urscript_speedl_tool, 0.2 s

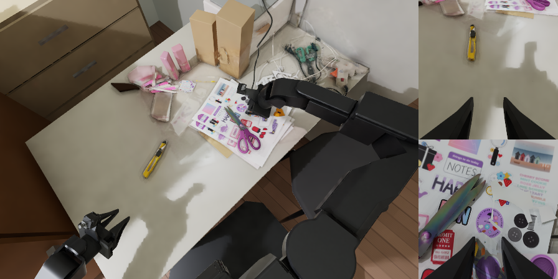R 85 703 401, -47 86 19, 29 -6 96, 32. L -306 625 25, 39 61 68, 87 0 -50, 38. Base. Camera 722, -8 92 37, 100 9 0

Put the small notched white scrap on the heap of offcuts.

speedl(in_tool([-0.002, 0.000, 0.001, 0.03, -0.02, -0.01]), a=5) # right
rq_move(189) # right
speedl(in_tool([0.000, 0.000, 0.000, 0.00, 0.00, 0.00]), a=5) # left
rq_move(157) # left
set_base([0.000, 0.000, 0.00])
